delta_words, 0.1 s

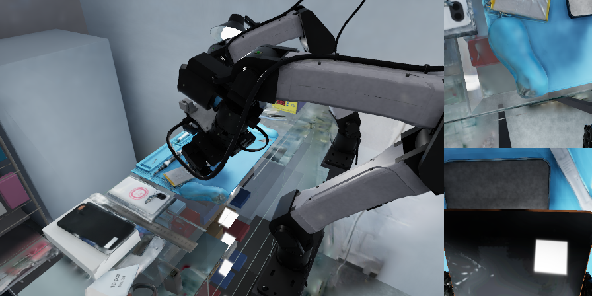R -40 455 706, -12 99 -4, -80 -7 59, 74. L -21 348 454, -26 88 39, 71 -9 70, 93. Camera 514, 0 57 82, 100 0 0

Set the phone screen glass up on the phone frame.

R right 5 down 19 near 4 tipaway 3 ccw 2 tipright 6 close 11 L right 6 down 2 near 25 tipnear 10 ccw 3 tipright 3 open 1
